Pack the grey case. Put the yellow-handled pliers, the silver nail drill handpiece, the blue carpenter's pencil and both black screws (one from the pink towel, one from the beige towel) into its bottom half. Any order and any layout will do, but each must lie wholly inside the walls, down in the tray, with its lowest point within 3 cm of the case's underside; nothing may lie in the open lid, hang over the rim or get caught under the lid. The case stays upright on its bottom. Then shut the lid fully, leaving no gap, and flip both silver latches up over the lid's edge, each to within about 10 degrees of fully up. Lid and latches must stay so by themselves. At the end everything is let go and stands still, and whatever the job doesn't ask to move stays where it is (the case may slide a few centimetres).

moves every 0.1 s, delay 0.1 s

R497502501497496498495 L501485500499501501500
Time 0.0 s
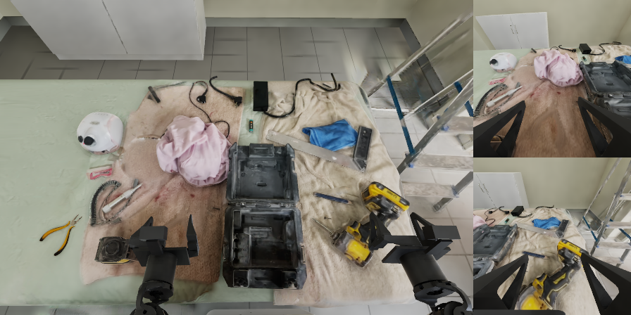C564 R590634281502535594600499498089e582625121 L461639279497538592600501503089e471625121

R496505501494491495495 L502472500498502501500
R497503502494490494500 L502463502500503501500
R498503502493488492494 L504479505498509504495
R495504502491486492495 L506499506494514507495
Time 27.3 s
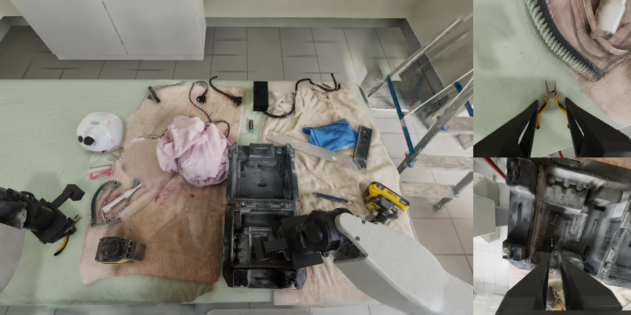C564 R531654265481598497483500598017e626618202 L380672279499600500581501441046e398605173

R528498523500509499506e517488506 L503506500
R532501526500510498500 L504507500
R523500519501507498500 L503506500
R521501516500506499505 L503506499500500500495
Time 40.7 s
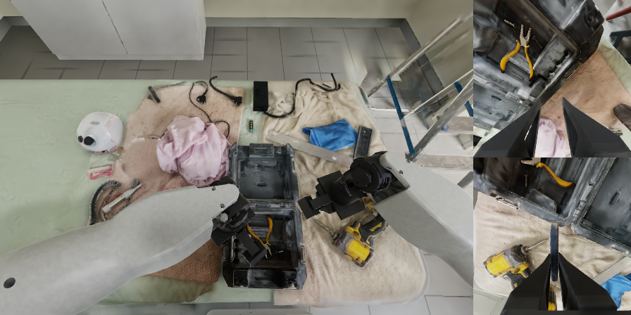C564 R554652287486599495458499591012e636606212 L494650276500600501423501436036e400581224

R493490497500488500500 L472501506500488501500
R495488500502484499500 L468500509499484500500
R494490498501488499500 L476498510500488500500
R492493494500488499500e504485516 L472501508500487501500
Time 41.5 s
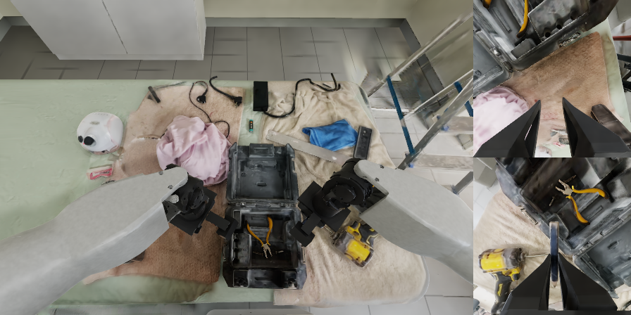C564 R545651281489599490427498569012e638598222 L474650282501600501453501412036e390576215

R492495494500488499500e501486516 L476501506500488500500
R488494493500487500500e501483518 L472501506500488501500
R489488497501483499500 L468501508499483501500
R495485505503489499500 L476502506499487500500
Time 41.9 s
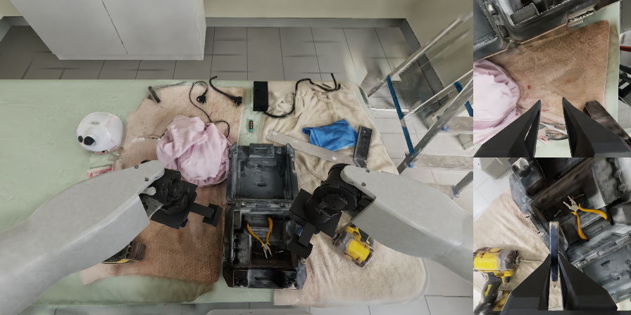C564 R541652277491599487415499553012e638595226 L465649285501600501471501404036e387574211

R491490499502488499500 L474501507500488501500
R487493492501482499500e495487518 L469501508500483500500
R490494493500487499500e498484518 L476502506500488500500e496501489
R489488499501487500500 L471503506500487501500e495501488
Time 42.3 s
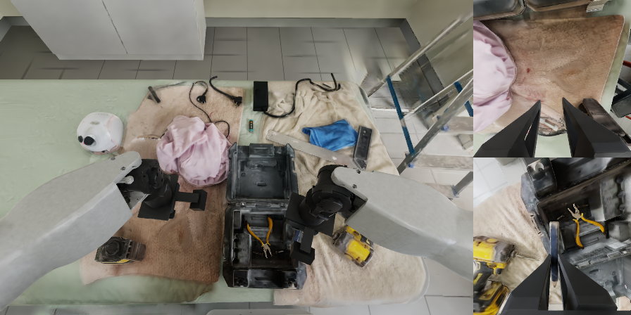C564 R538651274494599486407500536012e636592231 L455649289501600501490502400036e385573208

R488485502503483500500 L469505505499484501500
R491491498502488499500 L477505502499488500500
R488494493501487499500e494486517 L475506504499488500500
R488494492501483499500e493482520 L468507508499484500500
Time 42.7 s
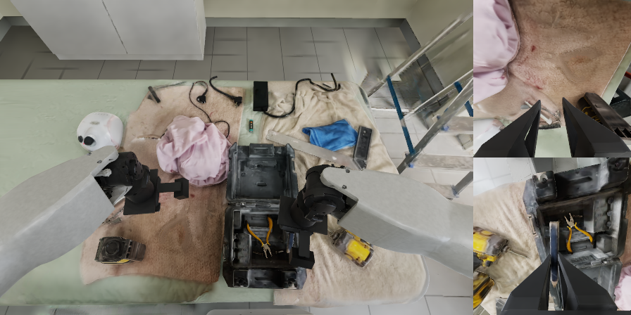C564 R533649273496599486402498519012e634589236 L446650291501600501509501400036e383573204

R491489500502486500500 L474507507500488501500
R489494505503490500500 L473510505500487501500
R490509499501489499500 L472511506499484500500
R493513495500491499500e492495509 L476511505499488500500
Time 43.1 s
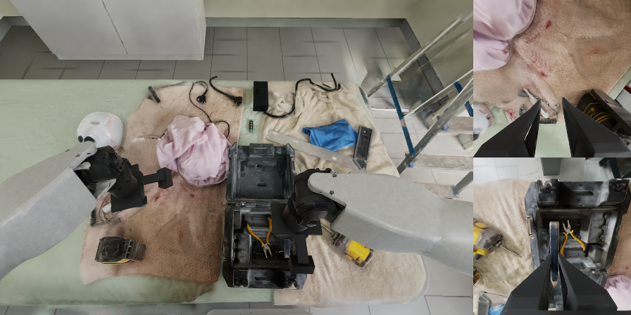C564 R530649271498599486400498501012e632585240 L435652294501600501528501404036e382572202

R496516497500496499500e495496506 L475511506500488501500e502509494
R501514506502498499500 L475511506500485500500e503510493
R502510510 L478513503499488500500
R502512503 L481514499498490500500
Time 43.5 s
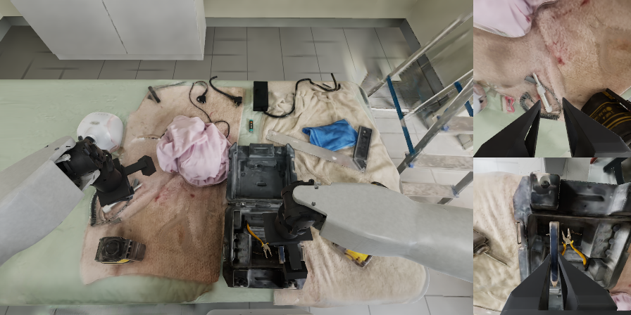C564 R527658269498599486400498495012e629586241 L424654298500600503546503411036e382575200

R502514500 L484510502499490500500
R501513500 L486507505500492500500
R500509500 L488506503500494500500
R500506501 L493504501500496500500
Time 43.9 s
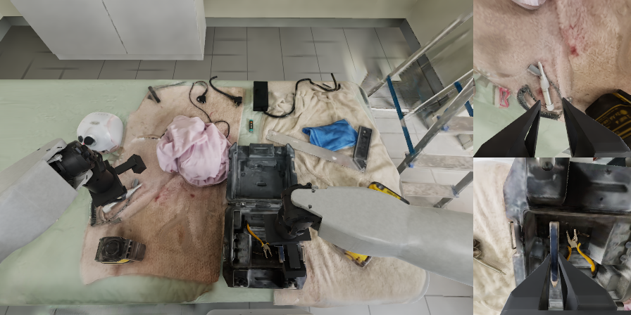C564 R528664269499599485400498496012e628587240 L418658299499600501557501418036e383576199

R500505502 L497504500499498500500
R501504502 L498503500499498499500
R501501501e498507496 L499501501
R500499501e498506496 L497502501500498500500
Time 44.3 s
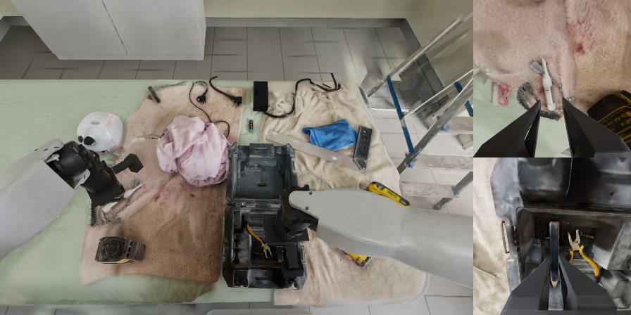C564 R528667270498599486400498496012e628589240 L416659299500600501559501420036e383577199

L494504501500497500500
R501497502 L494505501500497500500
R501496503 L496505500
R501496503 L499503500
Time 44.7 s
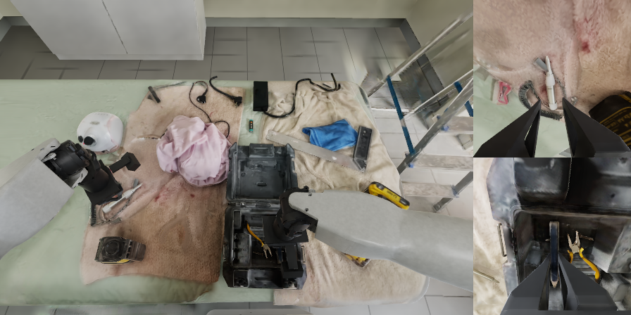C564 R528668269498599485400498496012e627590239 L414659300500600501562501422036e383577199

R500497501
R500498501
R499498501
hold
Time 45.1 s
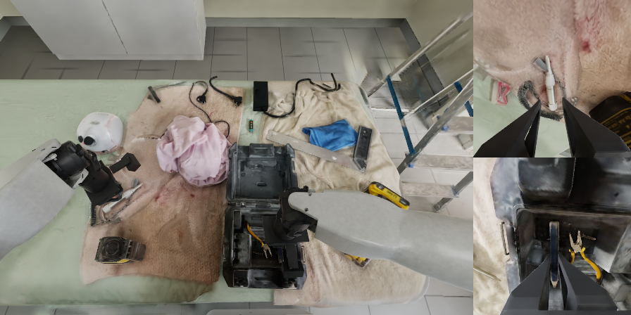C564 R528667270499599486400499495012e627590239 L414660300500600501562501422036e384577199

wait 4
R500500500500500500514
R500500500500500500509 L500500499
hold
L500501499
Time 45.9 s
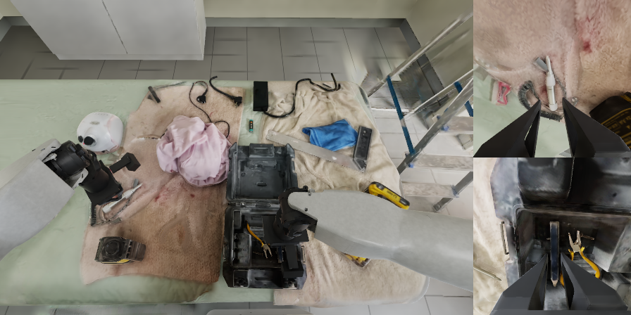C564 R528667270499599486400499495021e627590239 L414660300500600501562501422036e384578199

R501485501 L499502499500499500500
R501470503 L499504499500498500500
R500460506 L499505498
R503475508 L500504498
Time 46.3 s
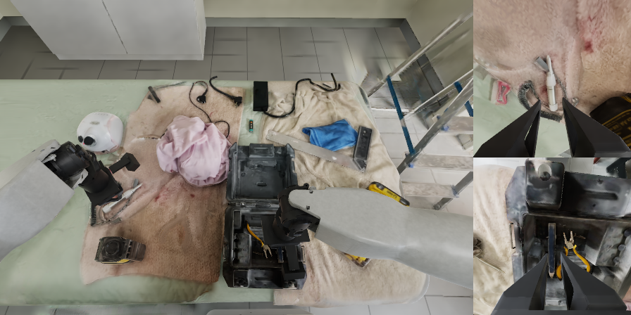C564 R527660269499599485400498493021e628589240 L414661300500600501563501423036e384578199

R508489518502502499500 L500507497500498500500
R510495527502502499500 L499510498500497500500
R511494533e501484511 L498513496499496500500
R511494538502503500508e500484512 L499512497
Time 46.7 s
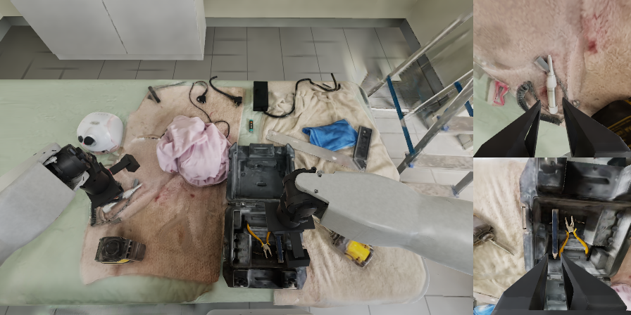C564 R529654276500599488400499494021e628584243 L414663299500600502565501424036e384579199

R510494542503503500508 L499508499e499495505
R510499539502502500505 L498503504
R506502523 L498498505
R504502521501501500505 L499501502
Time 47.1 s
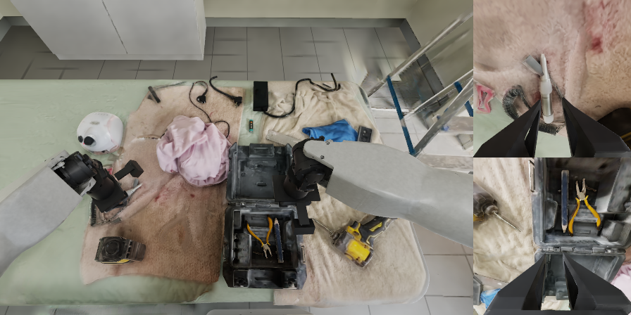C564 R534652292500600491400499498028e628580246 L414668298501600500567500425036e384578200

R505501528502501500505 L499503501
R509502537503502499500 L499504501
R507499526 L500503501
R505499525502501500505 L501503500
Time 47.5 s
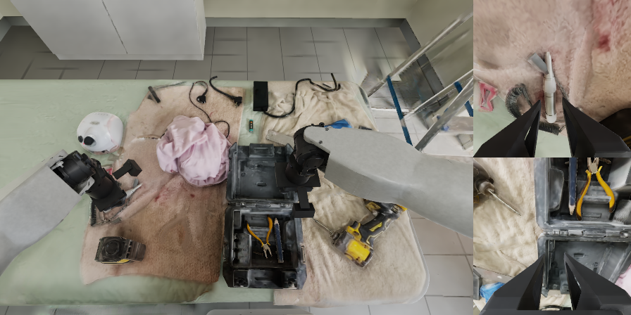C564 R537654302500600493400500499032e625579248 L413668298500600500567500426036e384579200

R506501529501501501505 L500504501
R509502537502502500500 L500505500
R507500525 L501504500
R505499525502501500500 L501502500500501500495
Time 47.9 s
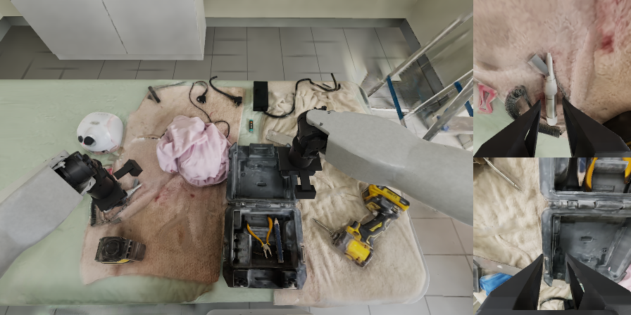C564 R539654313500600495400500500037e622578250 L413669299500600501567501426036e385579200

R505501529502501500500 L500501500500501500495
R508501534 L500500500500500500490
R506499525 L499500500500500500490e498494502
R503499520501501500508 L500500500500500500490e497494503
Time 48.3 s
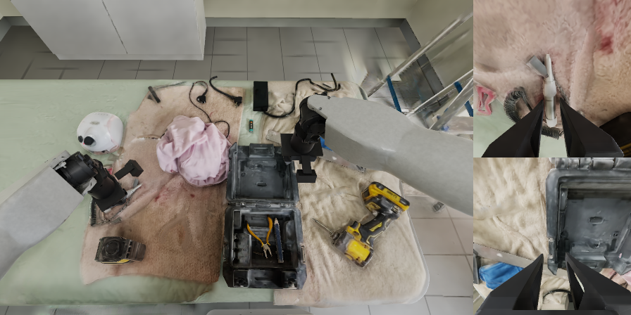C564 R542654324501600497400501501037e619577253 L414670299500600501567501426024e385579200

R502500518502501500508e493491508 L500498501500500500490
R502501517501501500505e493490508 L499499501500500500491
R504498516 L500500500500500500495
R503497514501501500500 L499500500500500500495
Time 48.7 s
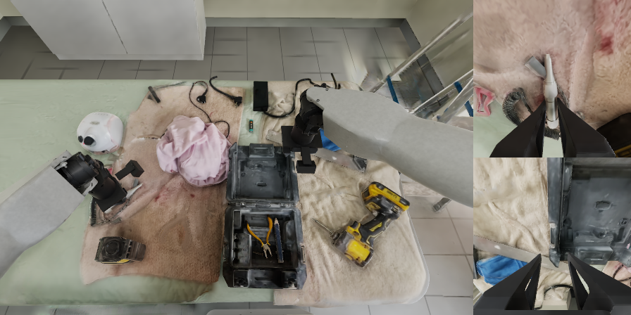C564 R543655330501600498400501502045e616574255 L414670299500600501567500426019e385578201

R502499510 L500501499500500500495
R501501507 L500500500500500500505
R502501507
R502500508501501500500e498493504
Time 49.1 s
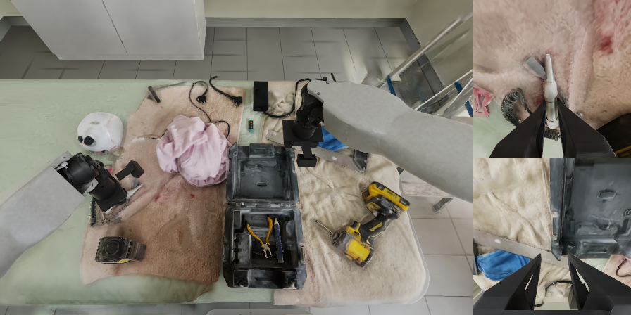C564 R544654334501600498400501503045e614573257 L414670298500600500567500426019e385578201

R502500509e498492504
R501498507
R499498503
hold
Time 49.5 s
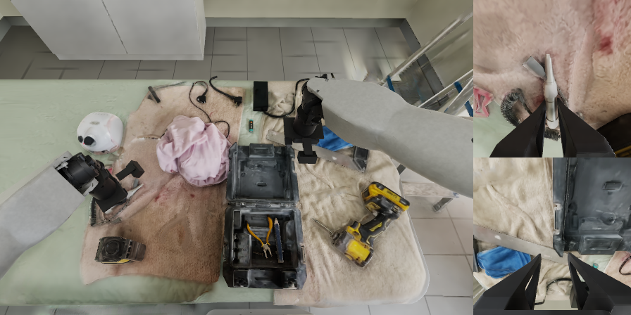C564 R545655336502600500400502503045e613572258 L414670298500600500567500425019e385578201

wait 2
L501499500
L501497500
L500492499
L500487498
L500483499
L499481500
